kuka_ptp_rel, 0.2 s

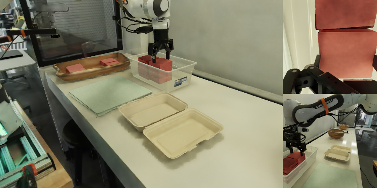R joints -32 57 44 -76 -42 118 113, 736 -22 109, 0 -1 -100, 100 -10 0, 88. Camera 25 -689 409, 58 68 -45, 75 -66 -5

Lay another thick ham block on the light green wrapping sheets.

PTP_REL {A1 -0.73, A2 -1.78, A3 0.98, A4 -0.71, A5 0.75, A6 -1.27, A7 -0.10}
